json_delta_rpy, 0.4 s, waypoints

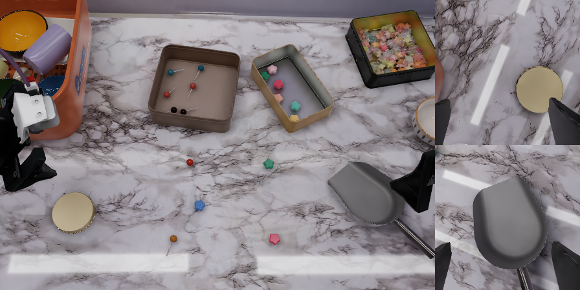R 286 -338 168, 67 45 -59, 40 -89 -23, 85. L 295 299 191, 35 -62 -70, -90 -42 -8, 85. Camera -5 -1 849, 44 1 -90, 4 -100 1

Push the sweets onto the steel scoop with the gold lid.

{"right": {"position": {"x": -53.3, "y": -21.5, "z": -79.2}, "rotation": {"roll": 9.9, "pitch": -3.9, "yaw": 12.6}}, "left": {"position": {"x": -62.2, "y": 30.2, "z": -128.6}, "rotation": {"roll": 1.4, "pitch": 6.3, "yaw": -13.1}}}
